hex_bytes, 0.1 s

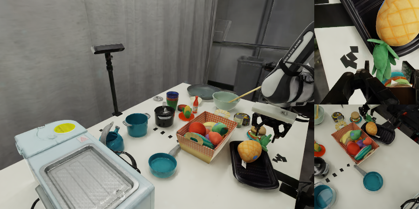R 474 477 624, 0 100 1, -71 -1 71, 61. Camera 563, 0 46 89, 100 -1 0

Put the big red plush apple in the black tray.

85A8916FC808806774514
